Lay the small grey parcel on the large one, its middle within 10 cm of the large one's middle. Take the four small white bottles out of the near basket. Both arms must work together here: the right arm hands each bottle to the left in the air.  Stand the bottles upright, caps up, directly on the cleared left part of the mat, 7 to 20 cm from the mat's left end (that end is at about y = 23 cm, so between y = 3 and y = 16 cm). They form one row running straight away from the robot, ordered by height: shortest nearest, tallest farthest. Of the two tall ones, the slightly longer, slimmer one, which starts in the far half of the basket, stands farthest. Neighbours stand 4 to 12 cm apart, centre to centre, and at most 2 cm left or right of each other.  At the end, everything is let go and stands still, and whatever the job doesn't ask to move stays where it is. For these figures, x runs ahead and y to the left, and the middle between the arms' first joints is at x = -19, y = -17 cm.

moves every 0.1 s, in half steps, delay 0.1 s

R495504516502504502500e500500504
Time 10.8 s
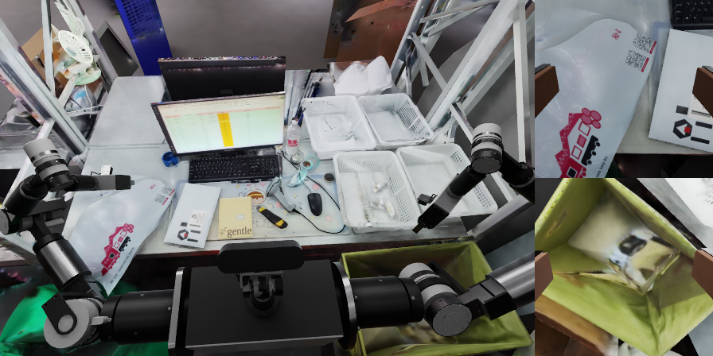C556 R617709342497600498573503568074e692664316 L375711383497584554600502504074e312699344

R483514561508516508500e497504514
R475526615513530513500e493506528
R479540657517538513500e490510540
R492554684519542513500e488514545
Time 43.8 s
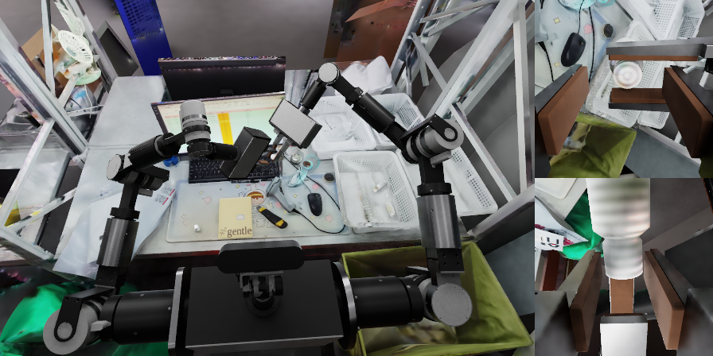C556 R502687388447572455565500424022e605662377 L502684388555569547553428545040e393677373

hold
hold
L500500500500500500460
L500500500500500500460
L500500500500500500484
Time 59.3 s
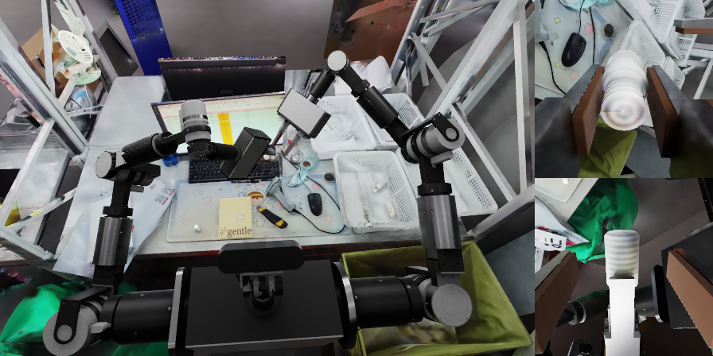C556 R509682394448572455565501424047e607661377 L502684388555569547553428545022e389671371

R556566543518498493500e550512504
R585594558527494489500e572516503
R617620567533492483500e588522500
R645640569535488478500e604528495
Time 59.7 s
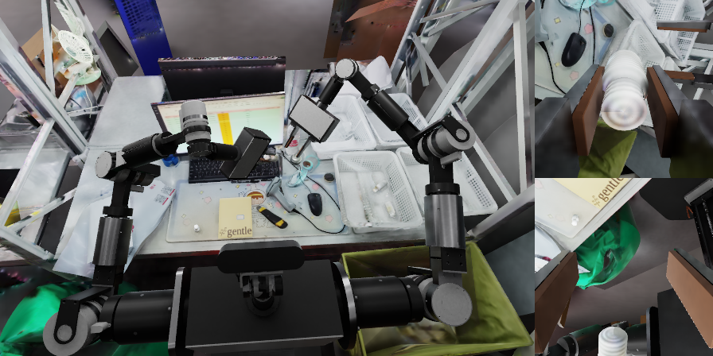C556 R527703406456585469569510429047e620664376 L502684388555569547553428545022e389671371

R671656564535480474500e613532487
R694664551533474472500e621534476
R709664534529468469500e624538466
R714660512526464467500e620540457
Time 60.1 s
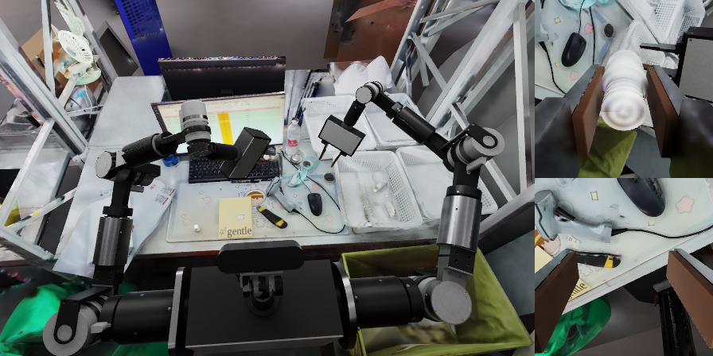C556 R569738418481598488585510448047e645671371 L502684388555569547553428545022e389671371

R711652490520460467500e617540447
R700638469511456468500e607538443
R680622452507456472500e595536438
R657606441503458476500e585532436
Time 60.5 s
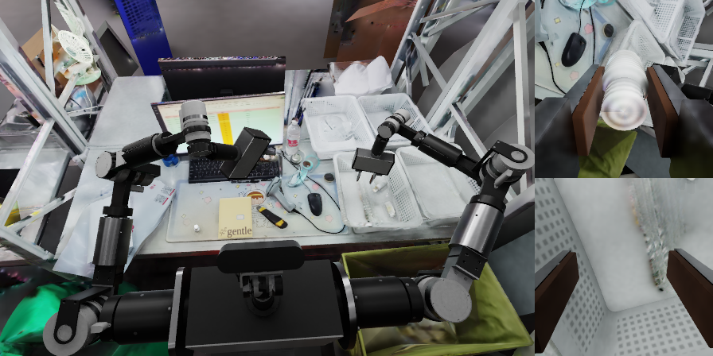C556 R612769413508600499598492481047e667679360 L502684388555569547553428545022e389671371

R629588438499462480500e569526441
R597568442499468486500e552520450
R566546455498476490500e538516462
R537526474498488494500e521510479
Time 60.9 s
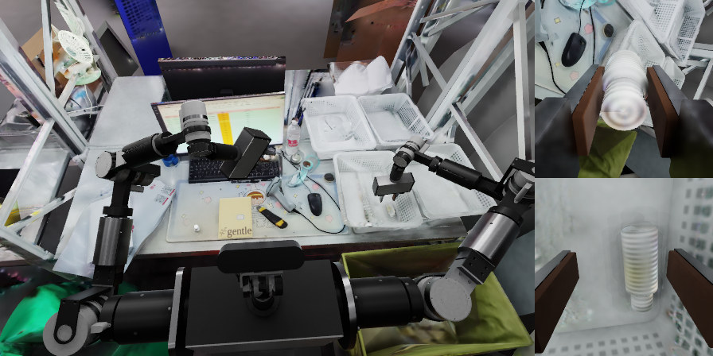C556 R635785401520598502598480506047e680684350 L502684388555569547553428545022e389671371

R512510491e506504492
hold
hold
hold
